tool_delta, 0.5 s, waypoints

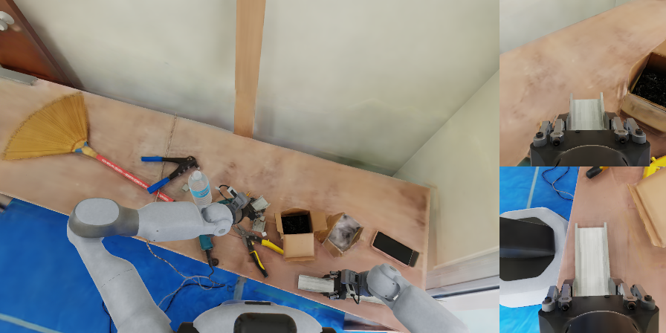R 295 1221 134, -42 90 7, 16 0 99, 50. L 62 1145 426, 51 74 43, 64 1 -77, 50. Camera 1242, 2 89 46, 100 -2 0

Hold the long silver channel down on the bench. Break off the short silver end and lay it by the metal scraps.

R500500500500500500457 L520467565504502495458
